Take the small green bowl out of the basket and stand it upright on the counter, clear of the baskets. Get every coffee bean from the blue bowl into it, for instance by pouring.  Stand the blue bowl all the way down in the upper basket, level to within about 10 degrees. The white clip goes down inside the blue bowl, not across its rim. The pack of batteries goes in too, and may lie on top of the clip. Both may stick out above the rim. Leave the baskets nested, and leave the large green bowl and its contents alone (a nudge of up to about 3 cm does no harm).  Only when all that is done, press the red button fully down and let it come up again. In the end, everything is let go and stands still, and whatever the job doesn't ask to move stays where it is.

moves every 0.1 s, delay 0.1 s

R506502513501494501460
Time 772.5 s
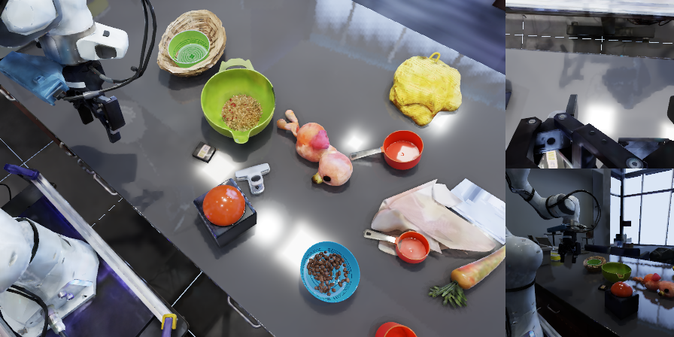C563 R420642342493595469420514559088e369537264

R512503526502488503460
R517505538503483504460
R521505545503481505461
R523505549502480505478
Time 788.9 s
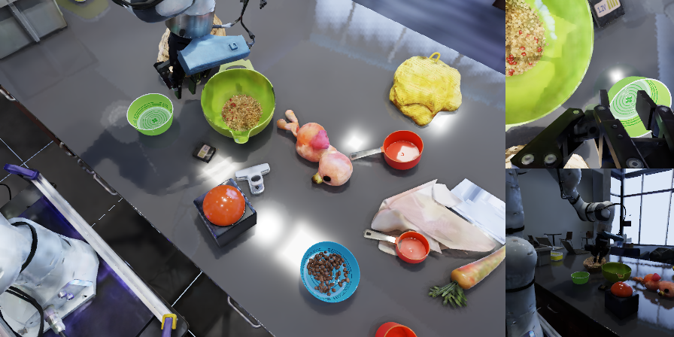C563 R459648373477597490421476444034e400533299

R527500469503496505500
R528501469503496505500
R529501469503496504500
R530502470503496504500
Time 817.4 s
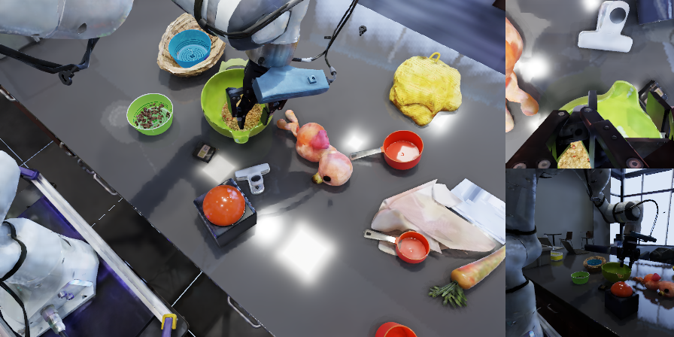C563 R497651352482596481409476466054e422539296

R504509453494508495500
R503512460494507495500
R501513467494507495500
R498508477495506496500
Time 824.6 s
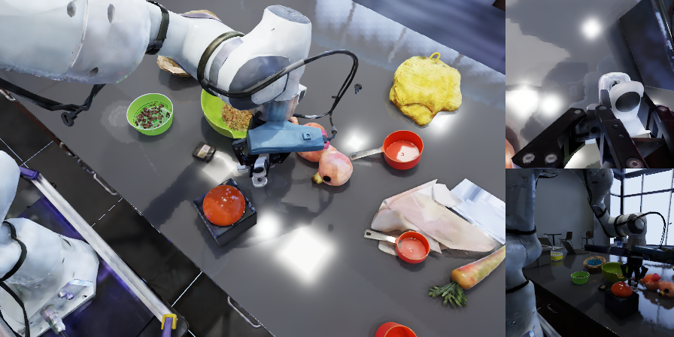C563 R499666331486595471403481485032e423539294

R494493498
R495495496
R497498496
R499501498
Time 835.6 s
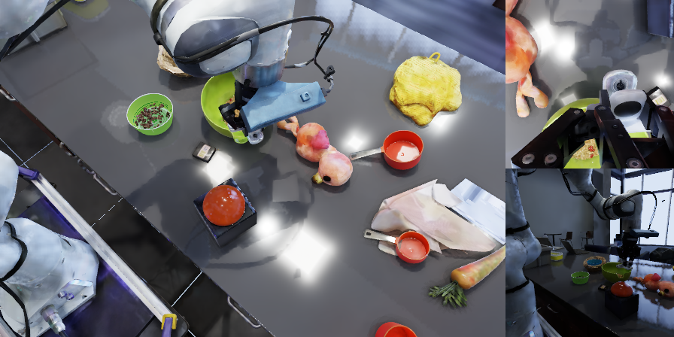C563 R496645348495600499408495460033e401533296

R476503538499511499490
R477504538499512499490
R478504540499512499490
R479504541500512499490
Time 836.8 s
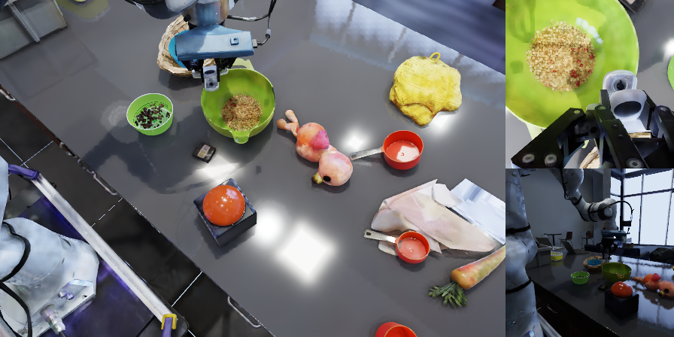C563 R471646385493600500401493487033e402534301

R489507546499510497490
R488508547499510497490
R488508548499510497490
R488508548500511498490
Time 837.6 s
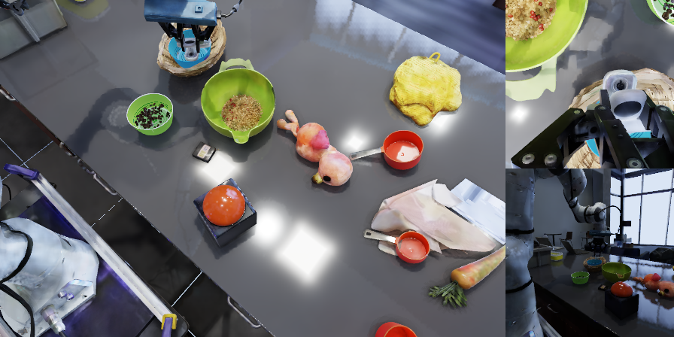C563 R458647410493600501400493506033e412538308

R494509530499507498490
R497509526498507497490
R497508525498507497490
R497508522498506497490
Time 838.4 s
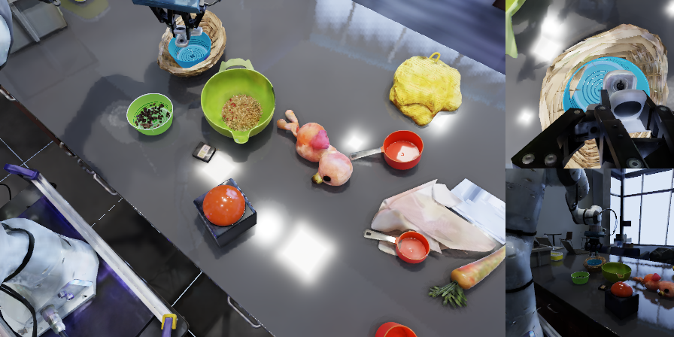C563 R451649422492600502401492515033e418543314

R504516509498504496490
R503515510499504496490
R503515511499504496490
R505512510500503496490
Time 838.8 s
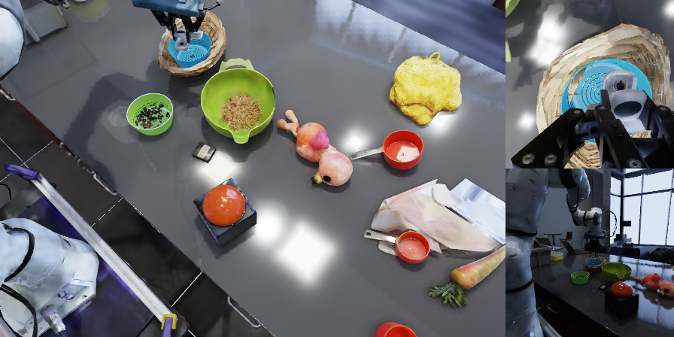C563 R451652422491600501402491517033e420544315

R506510509500503495490
R506508508500502495490
R506507508500502495490
R505507508500502495490
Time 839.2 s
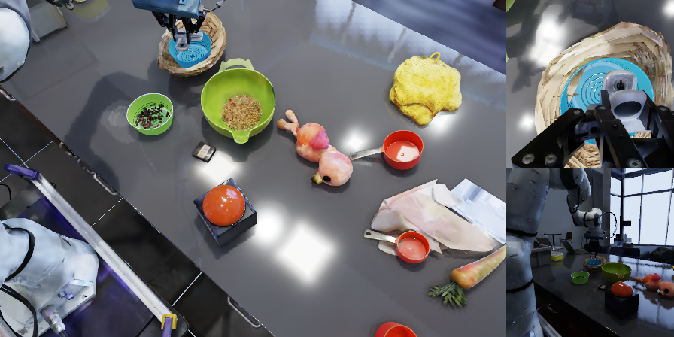C563 R451653423491600501402491518033e420545316

R505507507500502495490
R503506506500502497490
R502505504
R502502502
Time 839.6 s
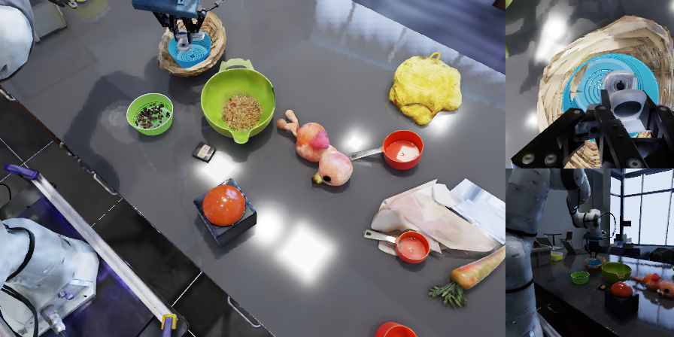C563 R451654425495600501402495519033e420545317

R502500501
hold
hold
hold
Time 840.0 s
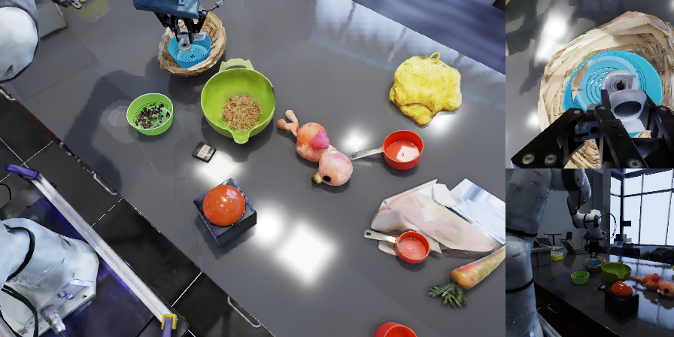C563 R452655425495600501402495520033e421546318

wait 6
R500509498
R500517497
R500523497
R500526497
R500524497
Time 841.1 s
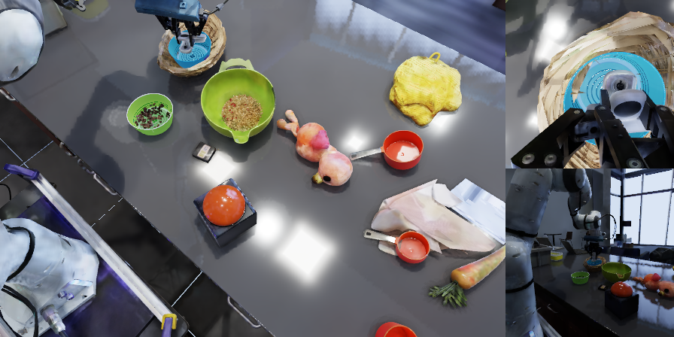C563 R452658425495600501402495520033e422546318

R500517497
R500514498
R500512498
R500512498
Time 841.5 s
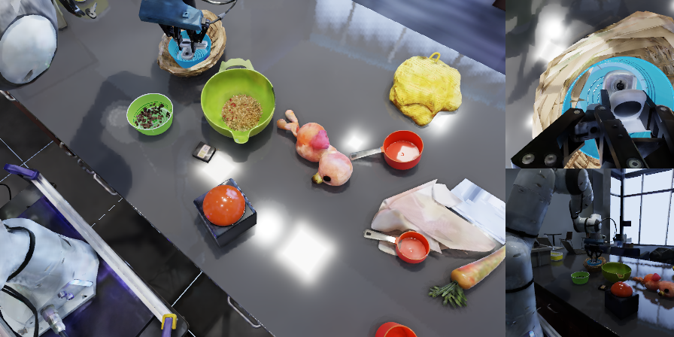C563 R452662425494600501402494519033e424548319

R500513497
R500514497
R500512497
R500509498500500499514
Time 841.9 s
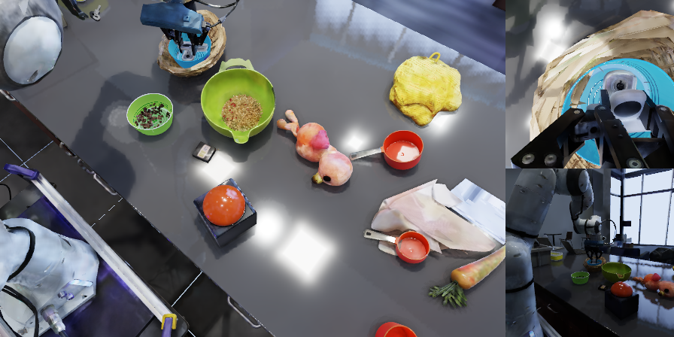C563 R452665425494600501402494519033e424549320

R500506498500500499511
R500504498500500499511
R500504498500500499505
R501504498
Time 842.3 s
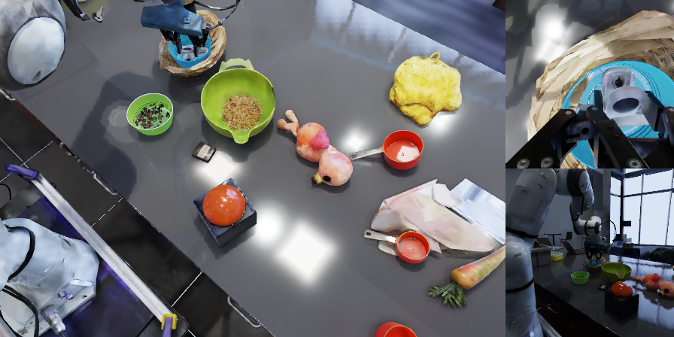C563 R452666425495600501402495519044e425549320

R500503498
R500503498
R499502498
hold
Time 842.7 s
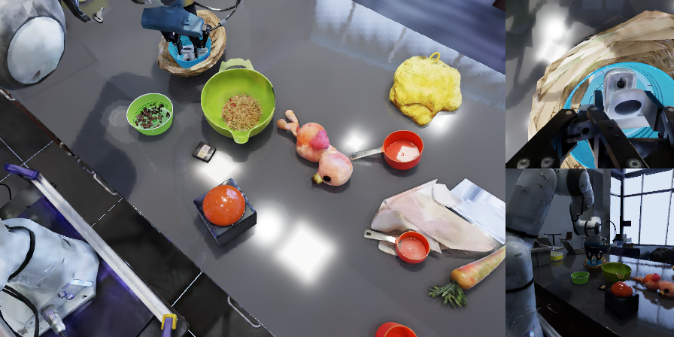C563 R452667425495600501402495519044e425549321

hold
hold
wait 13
R502477498
R503456496
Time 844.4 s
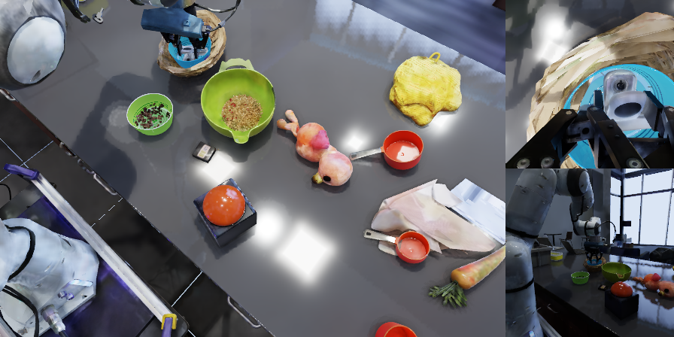C563 R452667424495600501402495519044e424549320

R504453481501501499522
R503458467502502501522
R501470457502502502521
R500484447502501502507
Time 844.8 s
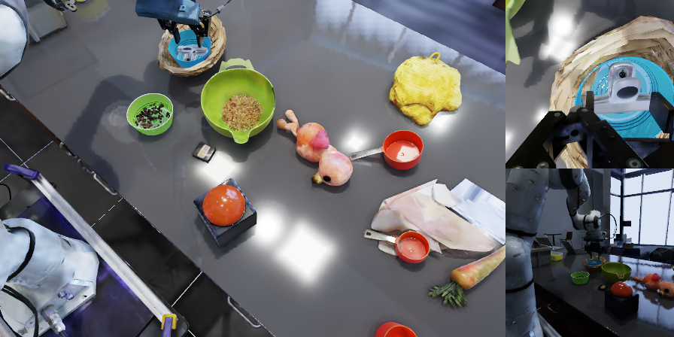C563 R455655422499600503402498522062e418544316

R500493445502501501500
R499496447503501501500
R499497447504502500500
R499495448504502500500
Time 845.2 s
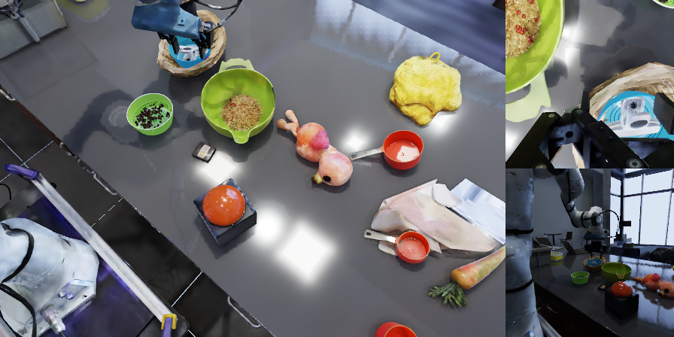C563 R457652407499600504403498525066e408537307

R501494448504502499500
R502493448505502498500
R503492448505502498500
R502493449505501498500
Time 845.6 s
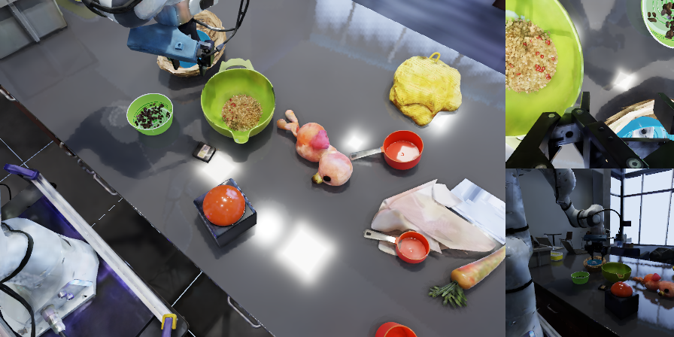C563 R459651393500600507404498529066e396534301

R502494449504501498500
R502495450505502498500
R502496452505502498500
R502500453506502498500
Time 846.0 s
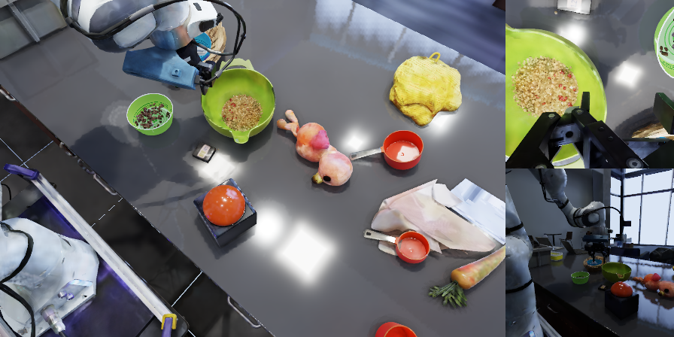C563 R462650377503599510405499532066e384532296

R501504454506502498500
R500507456506502498500
R499514459506502498500
R498520464506502498500
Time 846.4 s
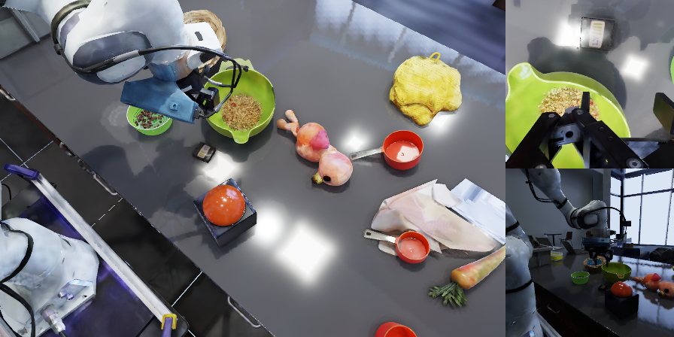C563 R465652363506599513407500537066e377533291

R498523469506502498500
R497518480505500499500
R496518489505500499500
R496517497505499499500
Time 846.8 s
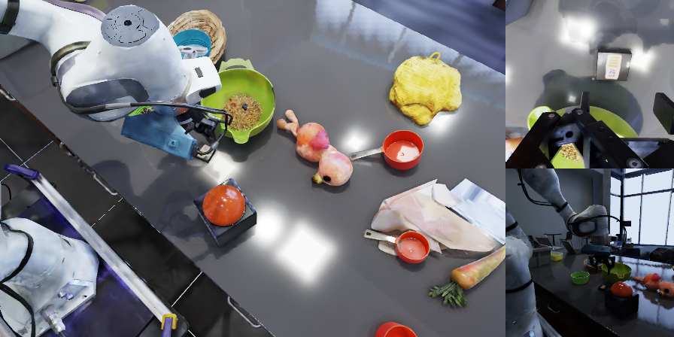C563 R466659352509598516409501541066e375533289

R496518501505499500500
R497518502504499501500
R498518503503499501500
R500517505503499502500
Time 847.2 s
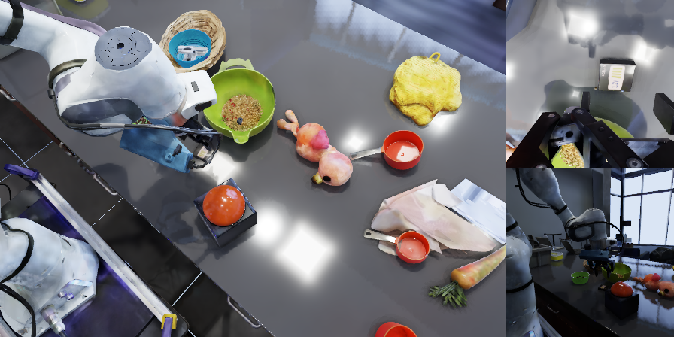C563 R465663349512598519410503543066e376533289

R500517506503498502500
R500517506503498502500
R500517505503498502500
R500516505503498502500
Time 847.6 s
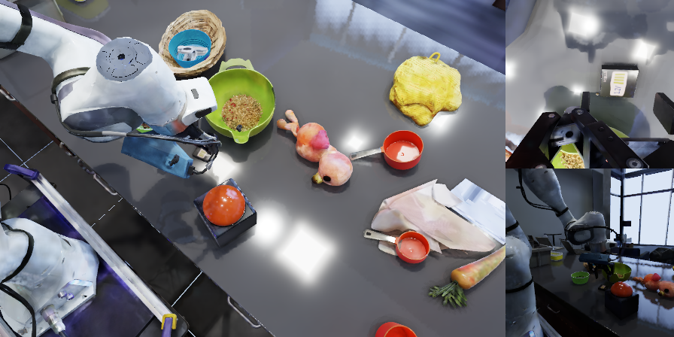C563 R465666349512597520410503544066e378532290

R500513505502498502500
R499510506502498502500
R499507507502498502500
R499506507502498502500
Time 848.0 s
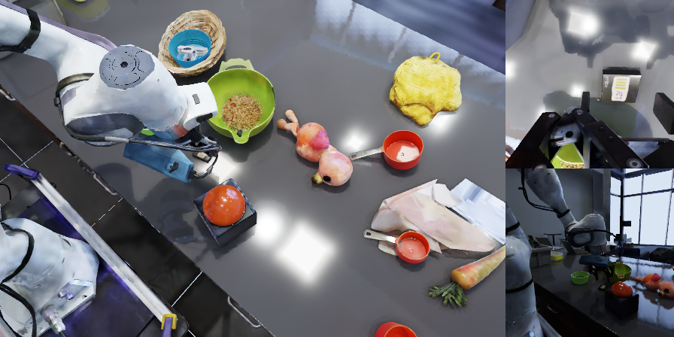C563 R465668348512597520410502544066e381532290

R499506507502498502500
R500506507502498502500
R500505506
R501504505
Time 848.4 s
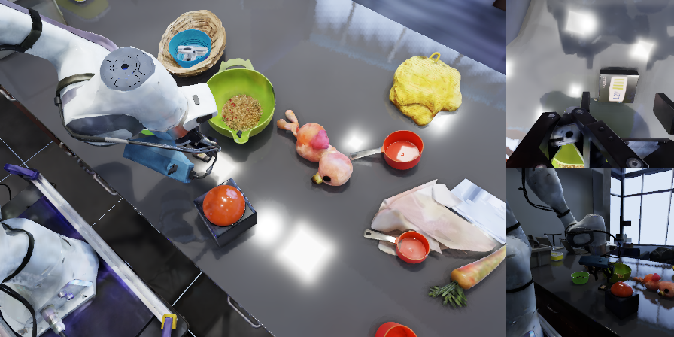C563 R465668349511597521410501543066e382532290

R502502504
R503500504
R503498503
R502498502
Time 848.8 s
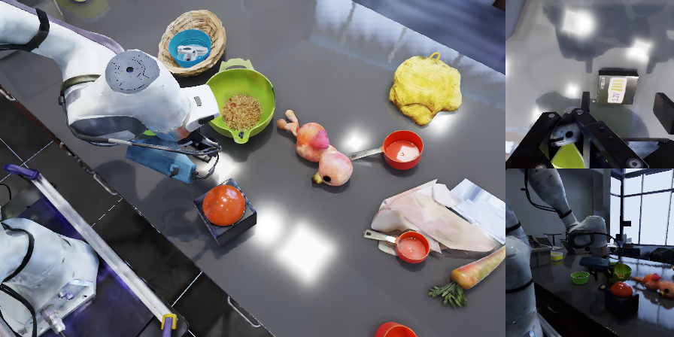C563 R465670350510597522409500542066e384532291

hold
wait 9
R500514502
R501529505500502500500
R501532506
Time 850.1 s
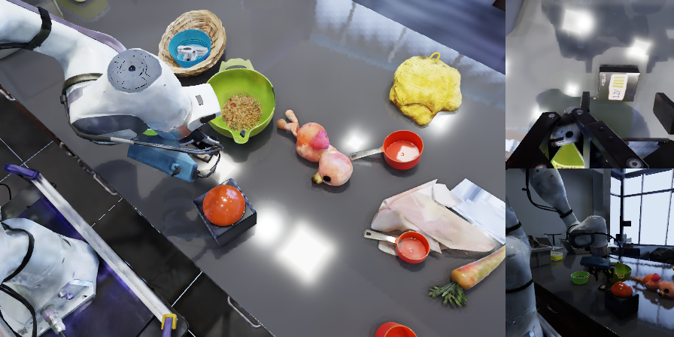C563 R465670351510597522410500543066e385532292

R502533507
R503530507
R505522507
R506515508
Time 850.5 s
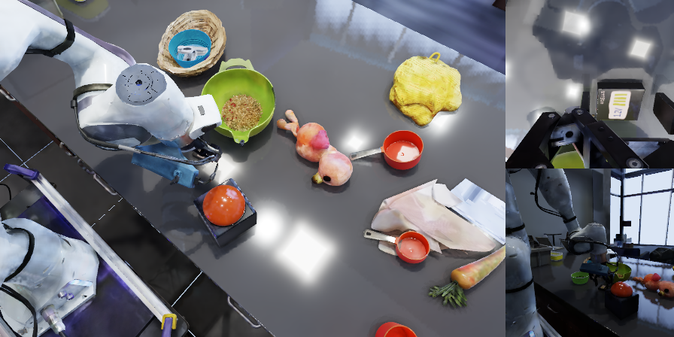C563 R465679351510597522410499544066e394532296

R506509507500500499460
R505504505500500498460
R504502504500500498460
R501503503500500499460
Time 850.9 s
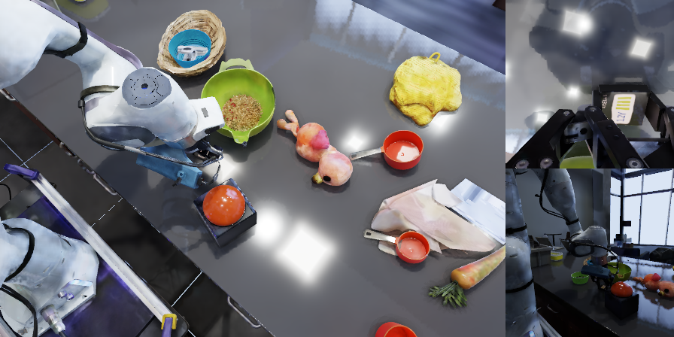C563 R466681352510597522410499544046e398533298

R500504503500500500460
R500503503500500499460
R500503502
R500503502
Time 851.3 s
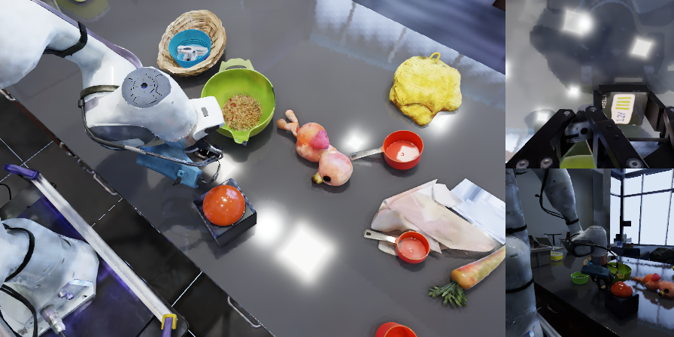C563 R466681353511597522410500544046e399533298

R500503501
R500503500
R499490499
R499476499
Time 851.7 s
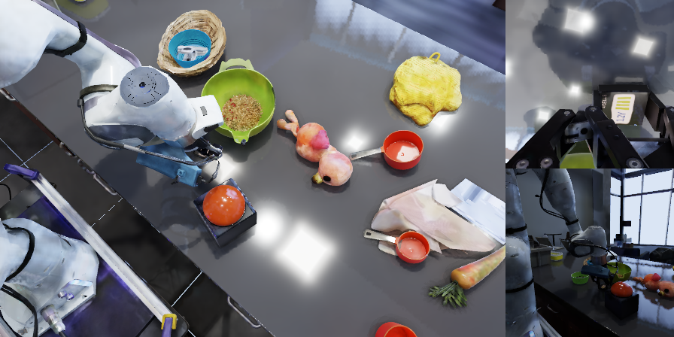C563 R466681353511597522410501544046e398533298

R499462498
R499448497
R501451494
R500461490
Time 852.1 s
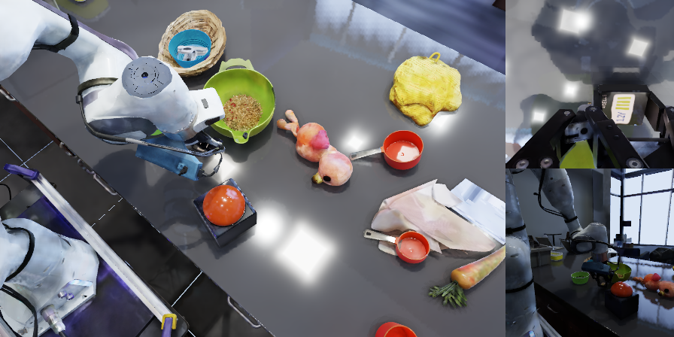C563 R466676355509597523410498543046e395533296

R499474487
R498485485497502499490
R498490484497502499490
R498491484497502499490
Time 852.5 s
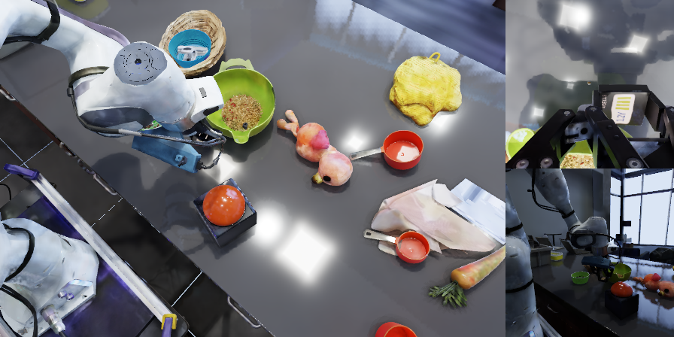C563 R466670356509597524410498543046e388532293

R499490487
R499488492
R500488497
R500490501
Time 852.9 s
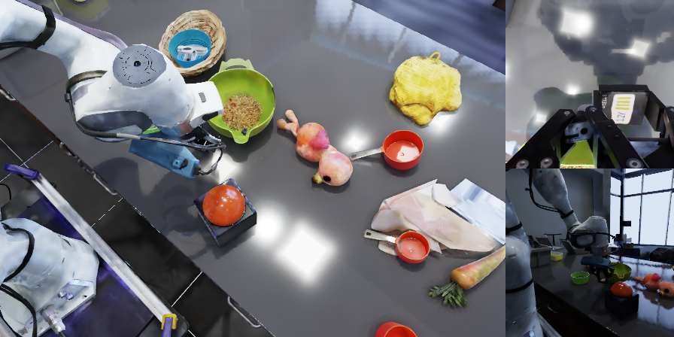C563 R466669352509597522410499544046e386532292

R501494502
R501499502
R502502501
R502503501
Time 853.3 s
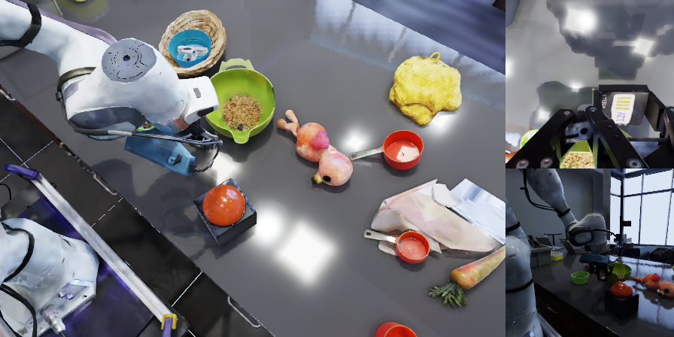C563 R465667352512597522410501544046e382532290

R502503501
R502503502
R502503502
R502503502
R502503502
R502503502
R502503502
R502502502
R503500503
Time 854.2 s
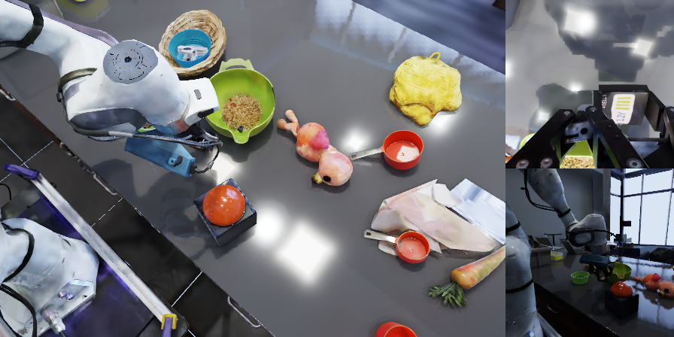C563 R465668352511597521410500544046e383532291

R504499503
R504499502
R502499501
hold
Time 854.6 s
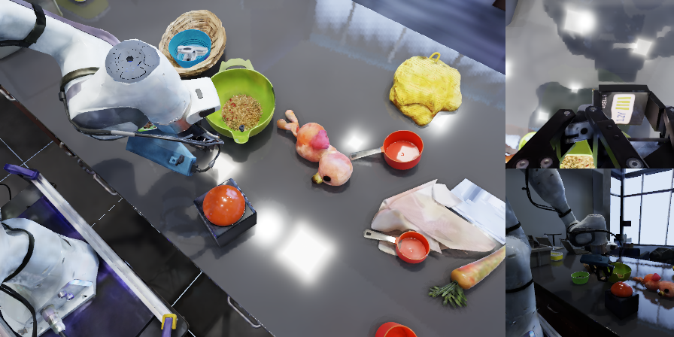C563 R466668353511597522410500544046e384532291

hold
hold
R500479500499498501490
R500458501498497501490
R498438504497496502490
